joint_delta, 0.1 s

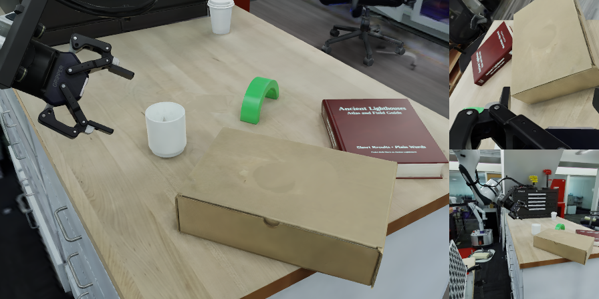R joints 36 0 9 -134 -74 116 -4, 507 227 213, 70 -52 -48, -69 -34 -64, 88. Camera 196 -361 590, 54 61 -58, 75 -66 0

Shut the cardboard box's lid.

R500496500496522498478499
